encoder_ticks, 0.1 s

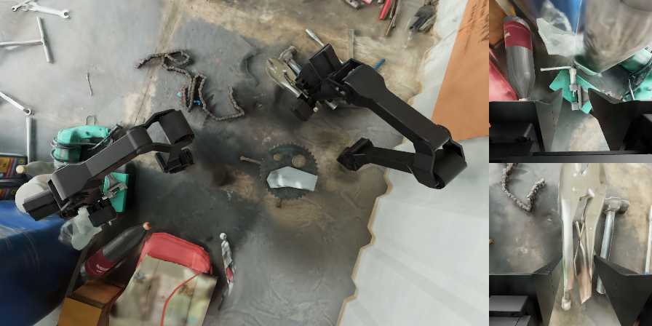R joints -11 73 56 -52 -4 -10, 204 -123 133, 22 27 -94, 78 -63 0, 44. L joints -175 63 55 -56 1 0, -125 534 168, -21 39 -90, 87 49 1, 40. Camera -50 55 861, 4 3 -100, 0 -100 -3
1918,2878,2680,1454,2004,1929,44,62,2764,2676,1410,2056,2051,40

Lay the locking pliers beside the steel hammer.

1916,2884,2647,1492,2002,1926,0,62,2764,2676,1410,2056,2051,40
